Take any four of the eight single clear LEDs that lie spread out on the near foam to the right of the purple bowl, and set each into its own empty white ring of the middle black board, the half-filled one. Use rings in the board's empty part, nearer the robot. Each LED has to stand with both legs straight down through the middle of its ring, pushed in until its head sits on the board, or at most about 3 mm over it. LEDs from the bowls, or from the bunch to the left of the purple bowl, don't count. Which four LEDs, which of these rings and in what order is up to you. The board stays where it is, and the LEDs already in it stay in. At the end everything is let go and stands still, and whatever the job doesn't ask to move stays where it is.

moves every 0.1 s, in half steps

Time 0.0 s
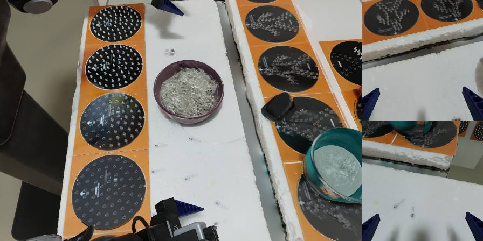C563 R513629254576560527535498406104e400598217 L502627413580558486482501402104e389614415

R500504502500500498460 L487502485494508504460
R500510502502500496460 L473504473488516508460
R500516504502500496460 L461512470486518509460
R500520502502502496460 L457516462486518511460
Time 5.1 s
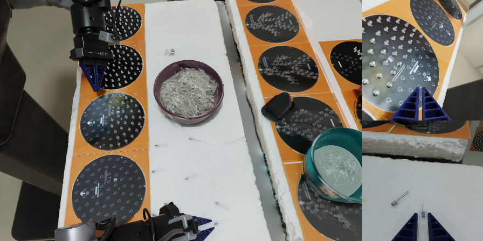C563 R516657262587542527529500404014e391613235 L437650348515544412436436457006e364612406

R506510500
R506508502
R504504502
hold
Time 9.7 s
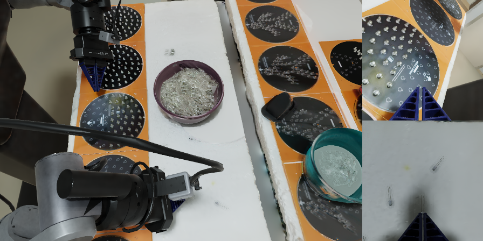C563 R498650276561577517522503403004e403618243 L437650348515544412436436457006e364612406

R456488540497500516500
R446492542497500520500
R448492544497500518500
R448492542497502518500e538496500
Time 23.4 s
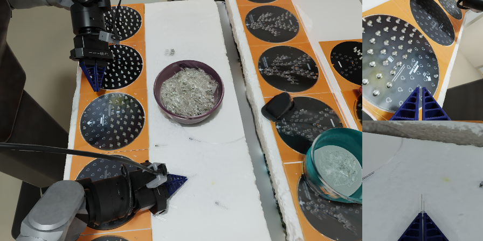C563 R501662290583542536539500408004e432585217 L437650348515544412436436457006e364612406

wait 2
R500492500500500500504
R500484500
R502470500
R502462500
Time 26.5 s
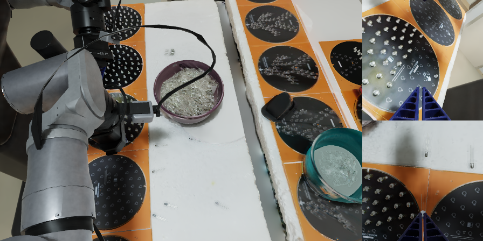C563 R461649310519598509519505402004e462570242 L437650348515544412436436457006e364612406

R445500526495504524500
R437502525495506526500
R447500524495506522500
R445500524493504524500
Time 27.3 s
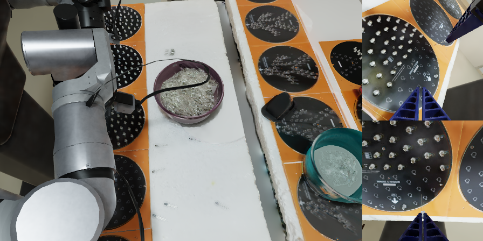C563 R438649319484599500511502401004e464577256 L437650348515544412436436457006e364612406

R465504513495504520500
R480504509495502514500e503498516
R482504507495504516500e503498514
R484504505495504518500
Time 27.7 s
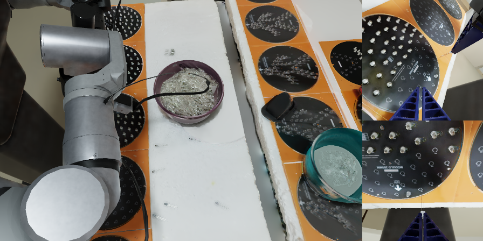C563 R433649320472596498509500400004e464578259 L437650348515544412436436457006e364612406

R484504505495504518500
R486504505495504514500
R492504506498504508500
R496506502
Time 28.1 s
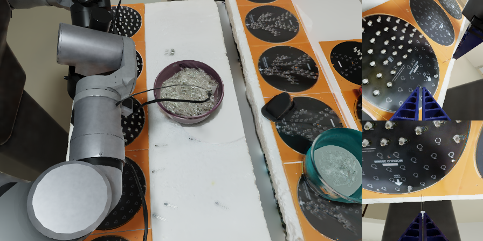C563 R431650321464593496507499400004e464580261 L437650348515544412436436457006e364612406

R498510500
R498514502
R498512502
R498508500
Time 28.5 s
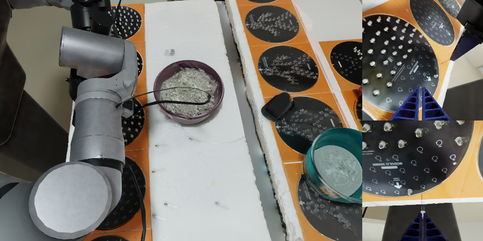C563 R431652321464593496507499400004e464580261 L437650348515544412436436457006e364612406

R500504500
Re504492502
hold
hold
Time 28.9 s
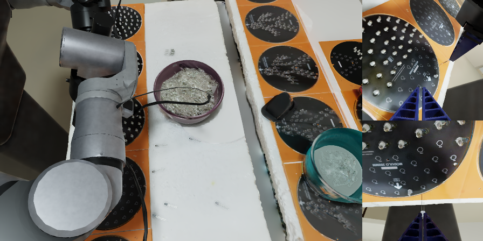C563 R431652321464593496507499400004e464580261 L437650348515544412436436457006e364612406

hold
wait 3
R498506500
R496510500
R496512500502498502500
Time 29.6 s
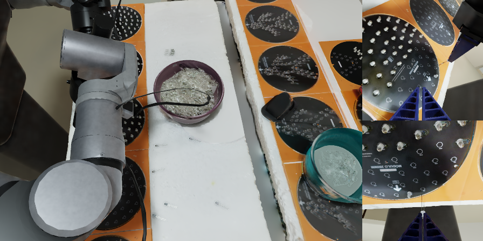C563 R430653321464593496507499400004e464580261 L437650348515544412436436457006e364612406

R496508500
R498508500
R500510500
R500508500
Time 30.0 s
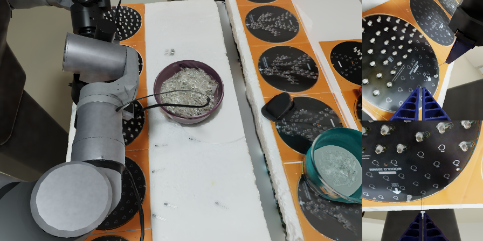C563 R430655321463593497508499400004e463581261 L437650348515544412436436457006e364612406

R498506500
hold
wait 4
R500502500
R500504500
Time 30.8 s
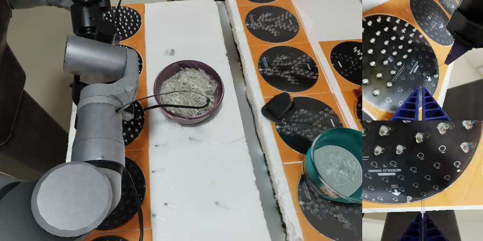C563 R430656321463593497508500400004e463582261 L437650348515544412436436457006e364612406

R500506500
R500508500
R500508500
R500504500
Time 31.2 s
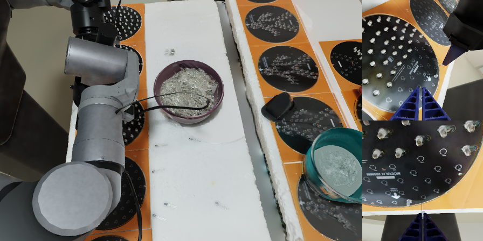C563 R430657321463593497508500400004e463582261 L437650348515544412436436457006e364612406

hold
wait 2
R500508500
R500514500
R500510500
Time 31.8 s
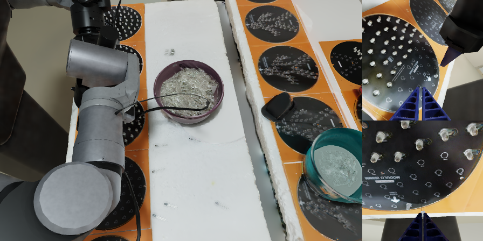C563 R430659321463593497508500400004e462583261 L437650348515544412436436457006e364612406

R500508500
R500512500
R500514500
R500510500
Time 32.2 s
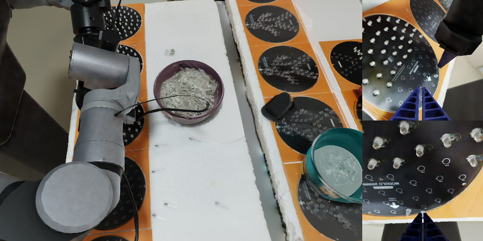C563 R430661321463593497508500400004e462584261 L437650348515544412436436457006e364612406

R500508500
R500510500
R500508500
hold
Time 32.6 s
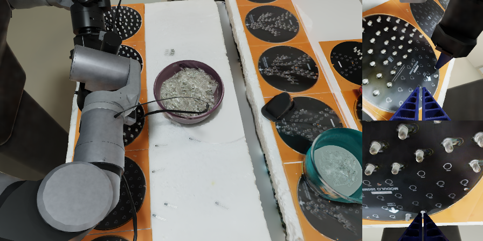C563 R430662321463593497508500400004e462585261 L437650348515544412436436457006e364612406

hold
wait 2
R500500500500500500514
R500500500500500500510
R500500500500500500506
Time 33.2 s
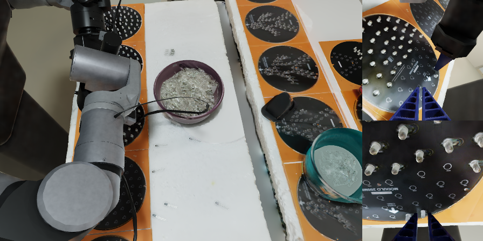C563 R430662321463593497508500400014e462585261 L437650348515544412436436457006e364612406

hold
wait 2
R500482500
R500462500
R514462493499504482500
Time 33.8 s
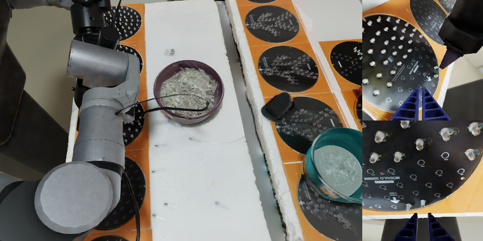C563 R431658321465594497506499400014e463582261 L437650348515544412436436457006e364612406

R527472485497506468500
R533476475497504464500
R543480472496504462500
R552484464495504464500
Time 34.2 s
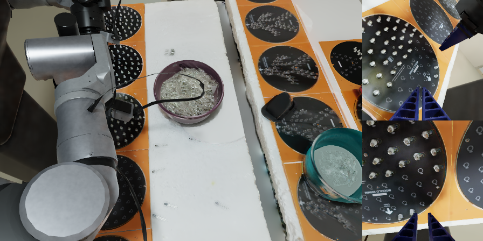C563 R438654317487599496501496400014e465576259 L437650348515544412436436457006e364612406

R558488460497504466500
R537494471497504478500
R533496471497502480500
R552498464497504472500
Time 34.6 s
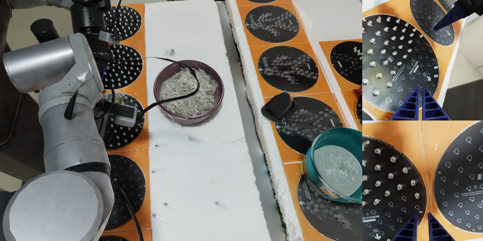C563 R449653310510599494497494400014e465572254 L437650348515544412436436457006e364612406

R541498468497504478500
R539498466497504480500
R554498458497504472500
R544498462497504476500e501474482
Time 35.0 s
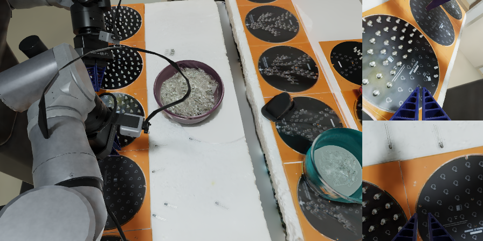C563 R459653303528596491493493401014e465570250 L437650348515544412436436457006e364612406

R540498462497504478500e501474484
R552496456497504472500
R540498460497504478500
R536500459497504478500
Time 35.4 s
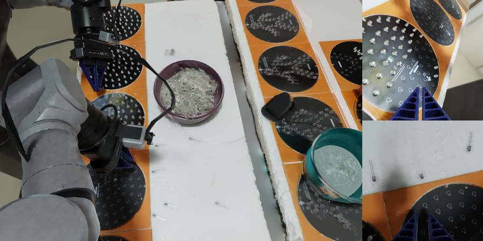C563 R468652295544589489489494401014e464567246 L437650348515544412436436457006e364612406

R546498452497506470500
R530500461497506480500e498492492
R526502459497506480500e498500494
R544500454497504468500
